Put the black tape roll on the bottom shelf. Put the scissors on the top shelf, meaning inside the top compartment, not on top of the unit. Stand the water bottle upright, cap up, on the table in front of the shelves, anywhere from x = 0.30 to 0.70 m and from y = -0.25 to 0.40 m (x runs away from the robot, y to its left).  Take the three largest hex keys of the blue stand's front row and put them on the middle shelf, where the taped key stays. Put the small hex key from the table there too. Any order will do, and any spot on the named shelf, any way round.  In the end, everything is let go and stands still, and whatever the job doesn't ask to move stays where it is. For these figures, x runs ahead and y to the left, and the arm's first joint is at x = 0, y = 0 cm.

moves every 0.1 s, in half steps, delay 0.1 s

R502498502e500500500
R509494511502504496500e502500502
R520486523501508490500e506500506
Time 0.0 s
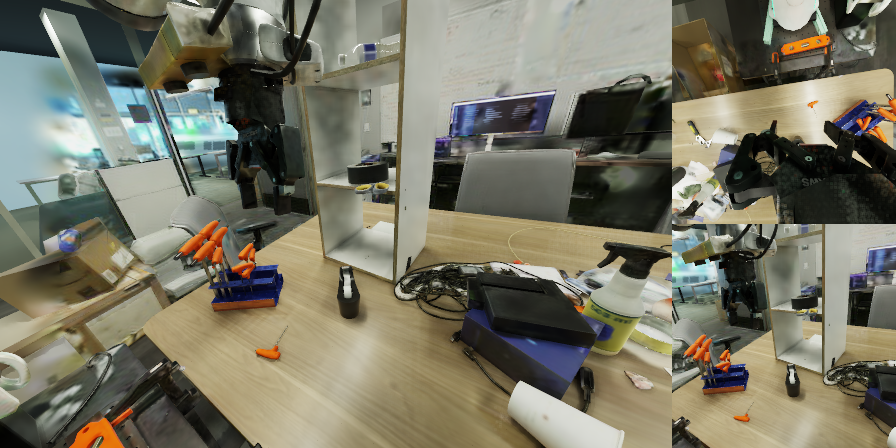C524 R474527320494598479424509564079e411424241

R533474540503512482500e509498511
R546462557504516474500e513498517
R555452574508522467500e517498521
R562442588512526463500e522498527
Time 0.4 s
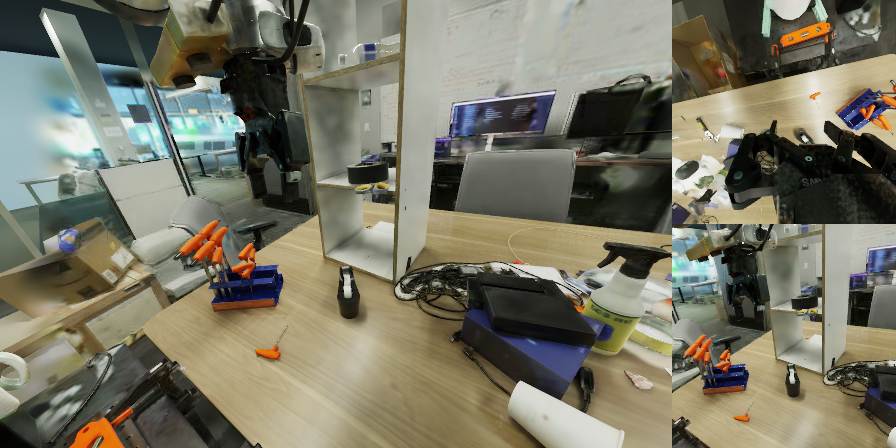C524 R478523325501598482429514569079e411423242

R565434602515528461500e524498532
R568424614519532459500e527498536
R569414626525534458500e527500542
R565404636529536458500e529500546
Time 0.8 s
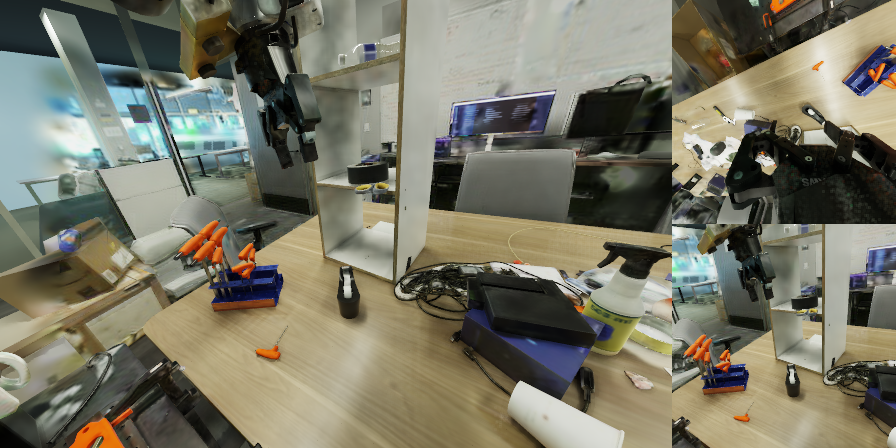C524 R487513339519598489443520579079e414423245

R560396644535538458500e527502548
R550388651541538459500e527502550
R543382655545536461500e526504552
R533378656550534465500e524506555
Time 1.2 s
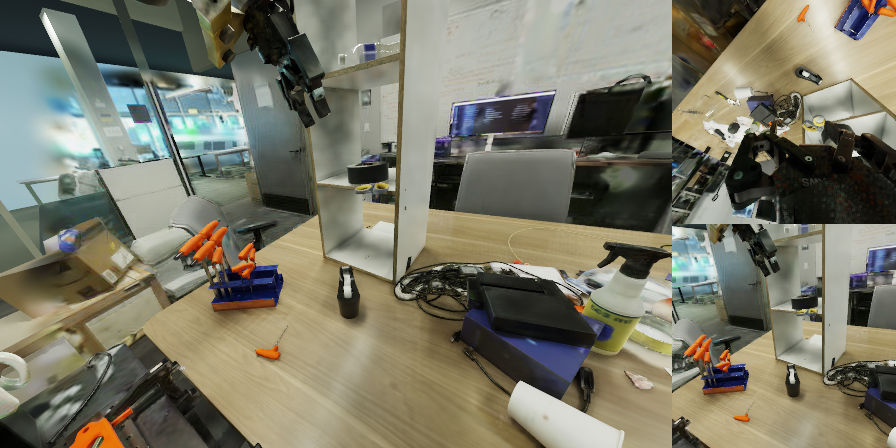C524 R494496360539592503462514592079e417423250

R523374655554532468500e522506555
R512372652556530474500e520508555
R502372648559528478500e518508555
R494374643559524480500e516510555
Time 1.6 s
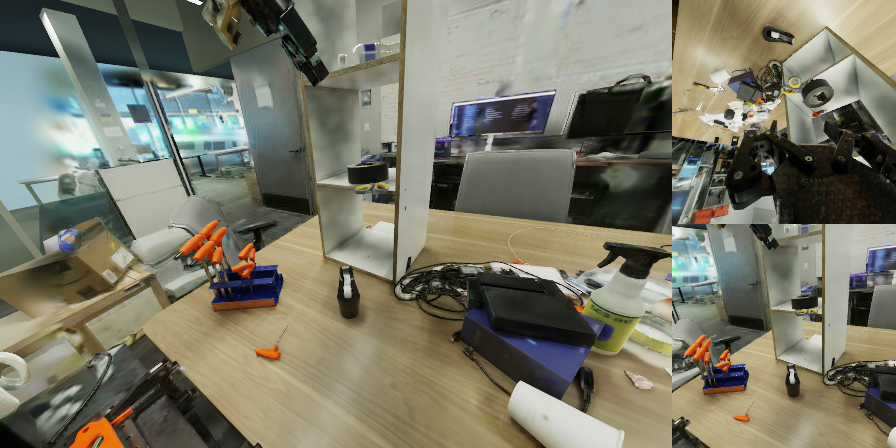C524 R496477382555581520478491597079e419424256

R485380633557522484500e514510553
R478388624553518488500e512510551
R476396612551514490500e511510547
R475404600548512493500e509510543
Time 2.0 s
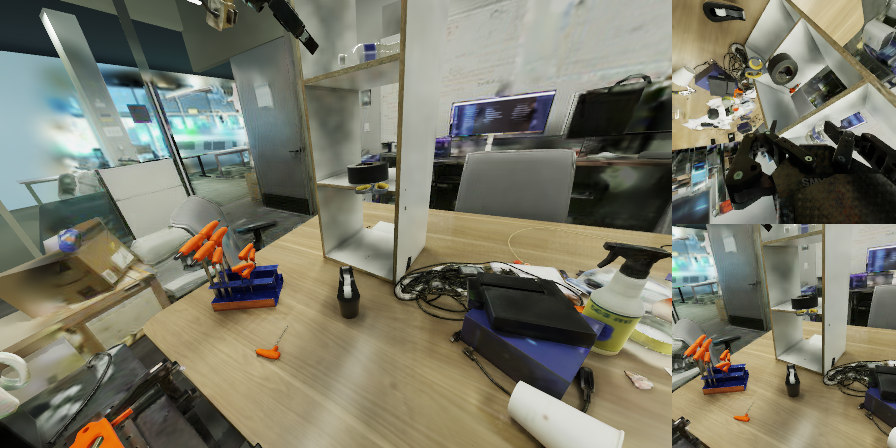C524 R493459401564568536486465593079e420425261

R476416586542508495500e507510540
R477430572534506498500e506508534
R482446557528504498500e506508530
R489464541520504499500e503506522
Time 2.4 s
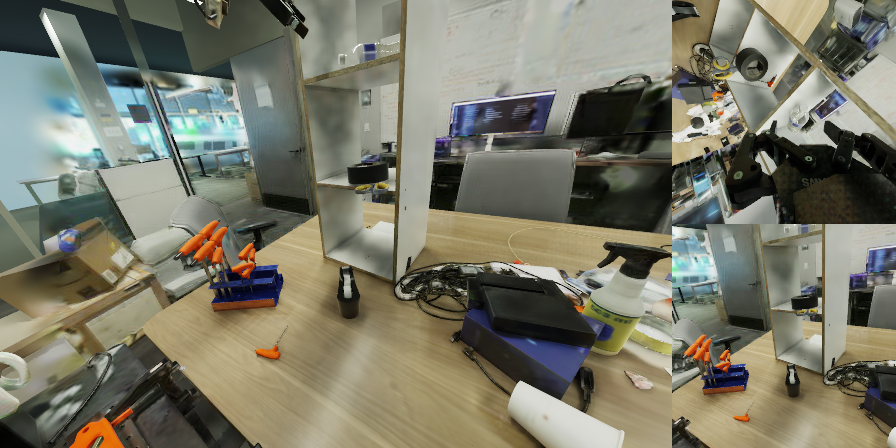C524 R488447412567558546489447584079e421426266

R496480526512502497500e503504518
R501490518506502498500
R503496512
R505496510
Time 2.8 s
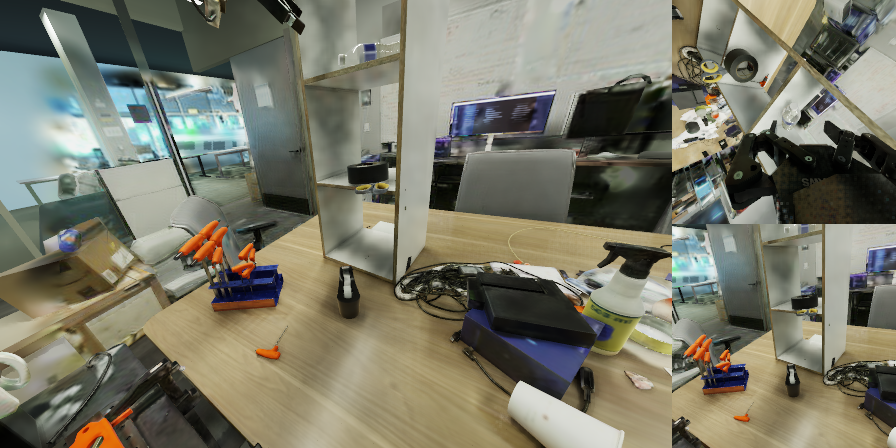C524 R487443415568555549489442581079e421426267

R505498508
R503496508
R503498508
R502498506
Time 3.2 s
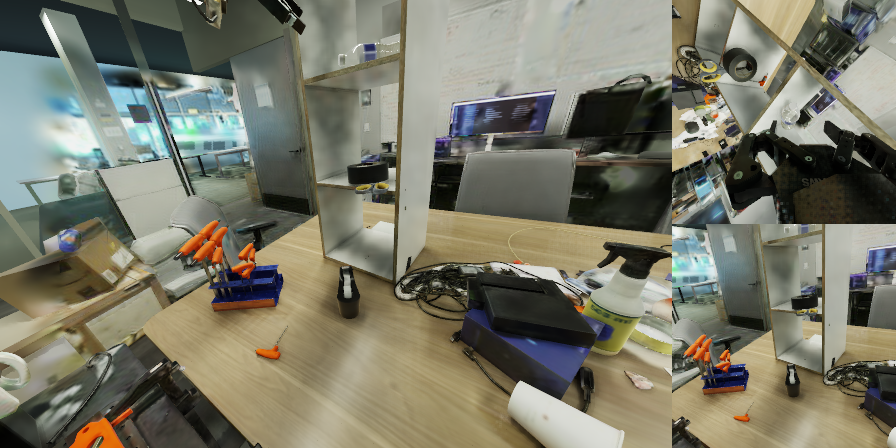C524 R487443416568554549489441580079e421426268

hold
hold
hold
hold
